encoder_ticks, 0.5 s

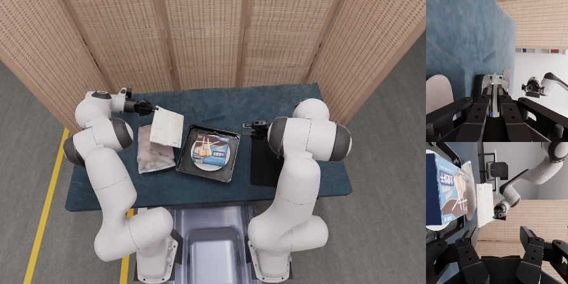R joints 1 27 -22 -129 82 78 69, 484 -163 191, 11 99 -4, 2 4 100, 59. L joints 22 50 2 -81 -61 87 2, 646 296 137, 2 -94 -34, 2 -34 94, 6. Camera -126 -23 1209, 47 1 -88, -1 -100 -2
2056,2356,1797,578,2976,2938,2835,59,2304,2622,2068,1123,1352,3034,2066,6

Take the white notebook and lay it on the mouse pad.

2057,2359,1798,571,2994,2914,2818,59,2304,2622,2068,1123,1352,3034,2066,0
